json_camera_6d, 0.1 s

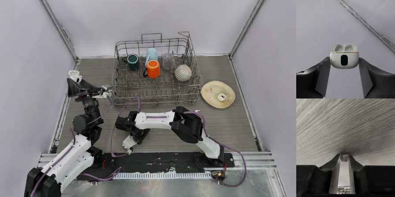R -16 186 967, 13 44 89, -81 -46 35, 18. L -299 -75 713, -25 -97 -3, 39 -13 91, 54. Camera 941, -3 -51 -86
{"right": {"position": [-0.016, 0.186, 0.967], "rotation": [-0.566, 0.767, -0.302, -0.814, -0.463, 0.351], "gripper": 0.018}, "left": {"position": [-0.299, -0.075, 0.713], "rotation": [0.887, -0.222, -0.405, 0.386, -0.126, 0.914], "gripper": 0.054}}

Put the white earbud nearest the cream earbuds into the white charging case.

{"right": {"position": [-0.021, 0.179, 0.964], "rotation": [-0.568, 0.768, -0.295, -0.816, -0.480, 0.323], "gripper": 0.014}, "left": {"position": [-0.299, -0.075, 0.713], "rotation": [0.887, -0.222, -0.406, 0.386, -0.126, 0.914], "gripper": 0.043}}
